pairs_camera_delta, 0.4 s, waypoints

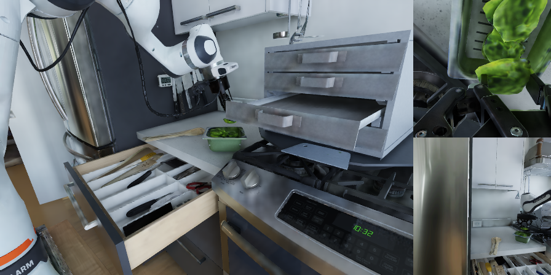R 96 -76 842, 35 88 32, -6 -32 94, 50. Camera 339, -7 -94 -33

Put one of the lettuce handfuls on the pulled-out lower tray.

position x=-28 y=-64 z=-125 rotation rx=+0.0 ry=-7.2 rz=-5.0 grip=+1
